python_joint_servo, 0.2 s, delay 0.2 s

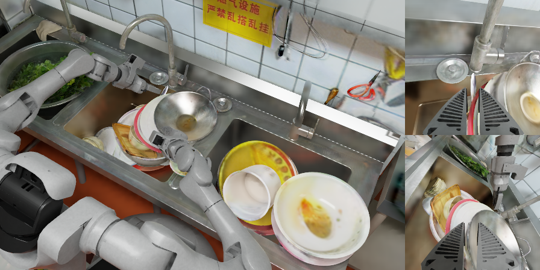R joints -42 -48 -53 -131 -2 -37 29, 502 98 306, 47 70 -54, 80 -6 60, 30. L joints 28 50 35 -82 -75 57 10, 716 278 259, 61 -23 -75, -19 -97 15, 26. Camera -174 -462 1418, 53 30 -79, 50 -86 1
right.servo_j([-0.735, -0.838, -0.928, -2.289, -0.037, -0.641, 0.510])
right.gripper.move(0.030)
left.servo_j([0.491, 0.871, 0.604, -1.423, -1.306, 1.000, 0.168])
left.gripper.move(0.026)

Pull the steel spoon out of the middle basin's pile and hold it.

right.servo_j([-0.736, -0.800, -0.964, -2.219, -0.072, -0.592, 0.492])
left.servo_j([0.453, 0.815, 0.664, -1.329, -1.242, 0.953, 0.118])
left.gripper.move(0.027)
